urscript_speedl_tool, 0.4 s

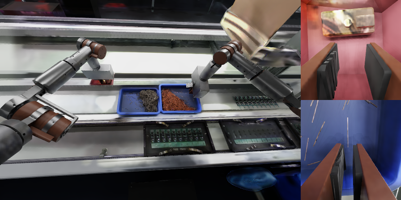R 277 543 418, -1 98 18, 5 -18 98, 8. L -263 571 492, -1 98 17, 100 1 4, 24. Camera 597, 4 84 54, 100 -5 0

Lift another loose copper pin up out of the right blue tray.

speedl(in_tool([0.002, 0.001, 0.018, 0.00, 0.00, 0.00]), a=5) # right
rq_move(231) # right
speedl(in_tool([-0.013, 0.029, -0.224, 0.00, -0.01, 0.00]), a=5) # left
rq_move(169) # left
